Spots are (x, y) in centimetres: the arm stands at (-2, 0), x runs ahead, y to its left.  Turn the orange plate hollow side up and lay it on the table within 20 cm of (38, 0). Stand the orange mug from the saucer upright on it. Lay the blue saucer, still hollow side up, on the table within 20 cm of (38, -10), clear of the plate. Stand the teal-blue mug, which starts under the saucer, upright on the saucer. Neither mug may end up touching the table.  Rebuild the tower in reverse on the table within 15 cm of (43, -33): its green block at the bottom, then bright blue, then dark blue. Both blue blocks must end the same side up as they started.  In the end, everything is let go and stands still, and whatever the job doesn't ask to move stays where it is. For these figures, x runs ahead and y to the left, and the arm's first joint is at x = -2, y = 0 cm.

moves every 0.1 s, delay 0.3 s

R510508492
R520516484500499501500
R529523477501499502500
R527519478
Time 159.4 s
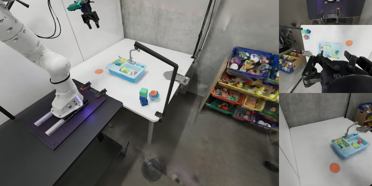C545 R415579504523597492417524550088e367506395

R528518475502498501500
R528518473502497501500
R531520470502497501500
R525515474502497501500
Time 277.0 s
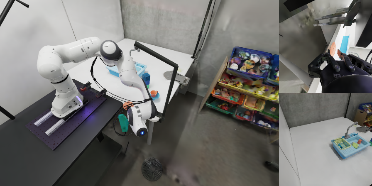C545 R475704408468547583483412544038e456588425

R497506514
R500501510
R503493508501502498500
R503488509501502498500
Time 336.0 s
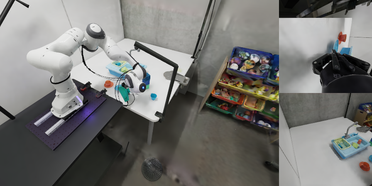C545 R457700465444559558461419544002e418583473

R511506499e513502492
R510506499e512502493
R510505500
R510504501
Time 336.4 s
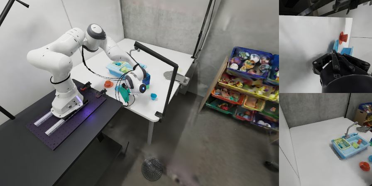C545 R457702465444559558460419544002e419584473

R509502501
R507501500
R503501500
hold
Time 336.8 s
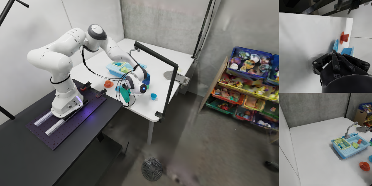C545 R459703465444559558459419543002e421584472

hold
R498500501
hold
hold
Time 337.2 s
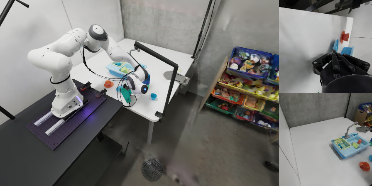C545 R460703465444559559459419542002e422584471

hold
R499499500500500500518
R499499500500500500518
R499499500500500500518
R499499500500500500513
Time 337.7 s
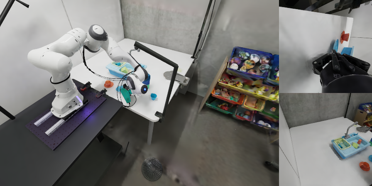C545 R460703465444559559459419542002e422584471

hold
hold
hold
hold
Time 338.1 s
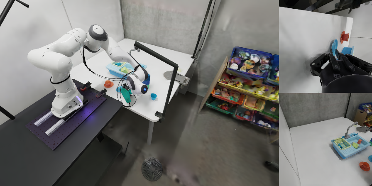C545 R460703465444559559459419542020e422584471

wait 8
R504495496
R508492493
R512486488
R516482485
R516477485
R516474486
R511480491503501502500e514488489
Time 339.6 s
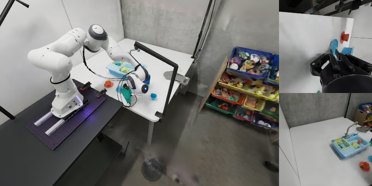C545 R462702463444560557458420543020e423584471

R507487496503501502500e511490491
R503493500503501502500
R502496502
R501498502
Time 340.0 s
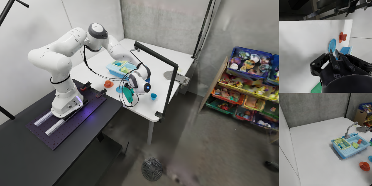C545 R465696459444561557458420544020e424582469

R501499502
R501500502
R502500502
R502500502
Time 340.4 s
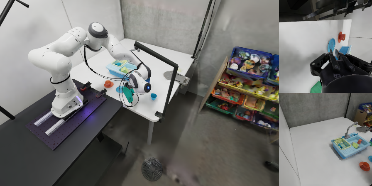C545 R466695458444560558459420543020e425580468

R502500501
hold
hold
hold
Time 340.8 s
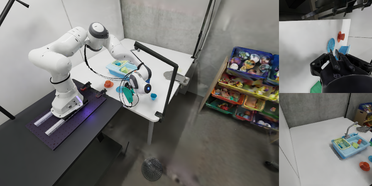C545 R466695459444558559460419542020e427580468

hold
hold
R500488500499500500540
R500476500499500500540
R512466497496497494540
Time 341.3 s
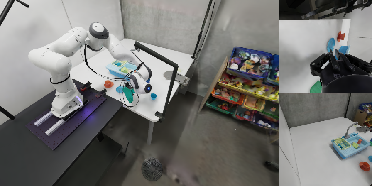C545 R466695459444558559460419541020e427580467

R525460493492493487540
R535466491490491483540
R540476491489490480538
R532489492490491483529
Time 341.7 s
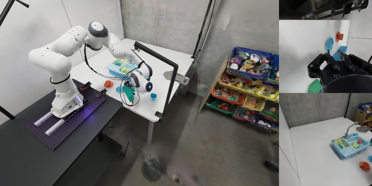C545 R468690458443559557457419541045e426578467

R534497490490490484520
R539502488489489483512
R537503488490490485500
R541502487489489484500
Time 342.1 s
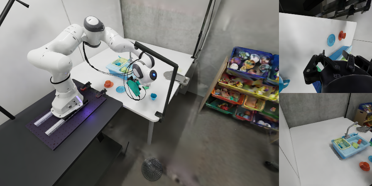C545 R479681456449572548442431543080e422573469

R544504486488488483500
R538505488489489485500
R540505488488488484500
R543505487487487483500
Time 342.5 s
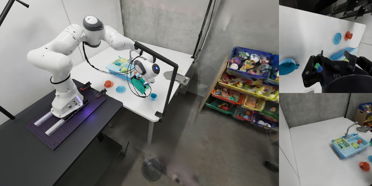C545 R490680453457581539431442543087e422573470

R539504489488488485500e493515506
R542503489488488484500e494514506
R545502489488488483500
R540501491489489485500
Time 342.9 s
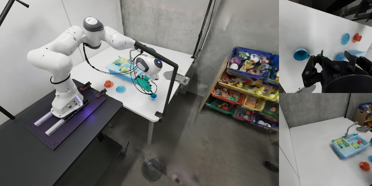C545 R501681450466589529420456541087e422575470

R541501490489489485500
R541501490489489485500e497514504
R540502491489489485500e497513503
R529501495491491489500
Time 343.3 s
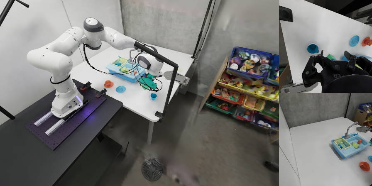C545 R513681447477595519411471536087e422577471

R525501497493492491500
R523502498494493492500
R523502497494493492500
R522502497494494492500e500505500
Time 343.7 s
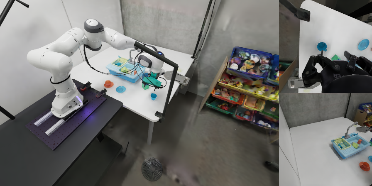C545 R522680444487599510406484531087e422578471

R520502498495494493500e501503500
R518502500496495494500
R516502502497495494500
R515502503497495494500
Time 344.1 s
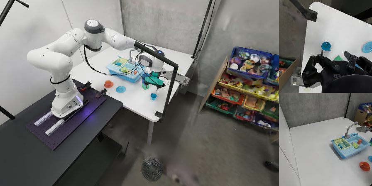C545 R527680442492600505404491528087e422579471

R514502503497495495500
R511502504498496496500e501499500
R509503504498497497500e501499500
R507503504499497497500
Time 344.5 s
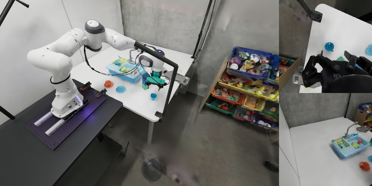C545 R530680441496600502403496525087e422579470

R505502506500498498500
R505500507
R504500508
R503499507
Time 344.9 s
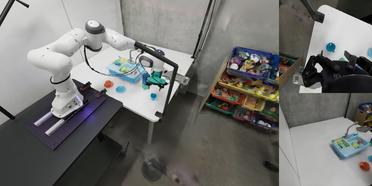C545 R532681440498600500403498524087e423580470

R501499505
R500499503
hold
hold
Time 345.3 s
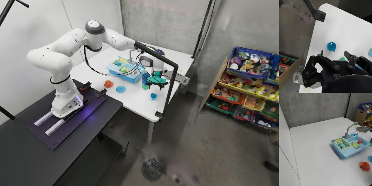C545 R533681441499600500403499523087e423580470

hold
hold
hold
hold
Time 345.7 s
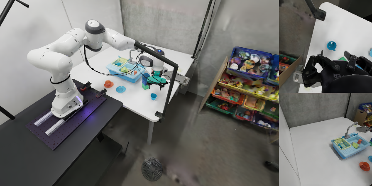C545 R533681442499600500403499522087e423579470

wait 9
R499515500
R498530500500499500500
R498540499
R500537498500498499500
R504535497e509514495
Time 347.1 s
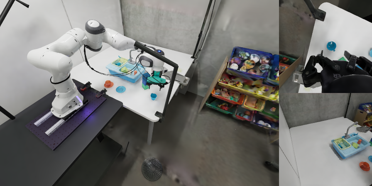C545 R533682442499600500403499522087e423579470

R507531497e510513494
R508528498
R509521499
R510517498
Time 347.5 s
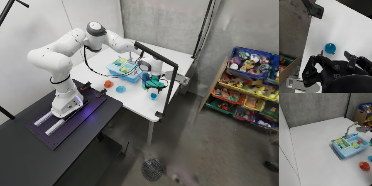C545 R530692442499600500402499521087e424581470

R510516498
R509517497e511508492
R508518496e511508492
R507519496
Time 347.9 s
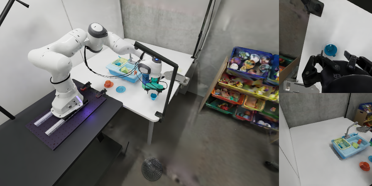C545 R530696442499600501402499520087e425582469

R506516496
R507513496
R507510496
R506508495e508505494
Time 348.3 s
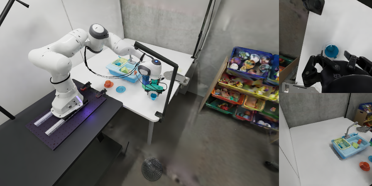C545 R530700442500600501402500520087e426583468

R506507495e508505494
R505507495
R505506496
R504504496
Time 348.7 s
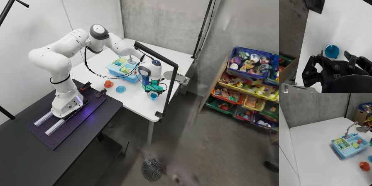C545 R531702442500600501402500520087e427583467

R503503497
R502503498
R500503500
R499502500
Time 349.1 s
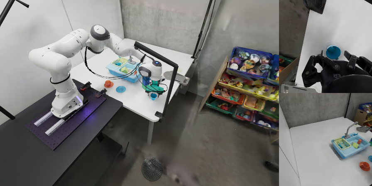C545 R532702442500600501402500520087e428584466

R499502500
R499502499
R499501498
R499501498
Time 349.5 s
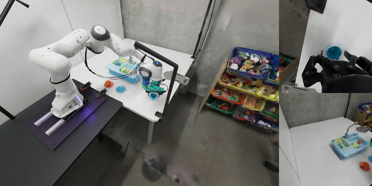C545 R532703442500600501402499520087e429584466

hold
hold
hold
hold
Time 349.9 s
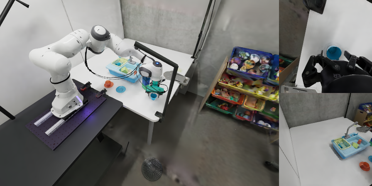C545 R532703441499600501402499521087e429584466

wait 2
R501499499499500500460
R501499499499500500460
R500499499500500500460
R500500499500500500460
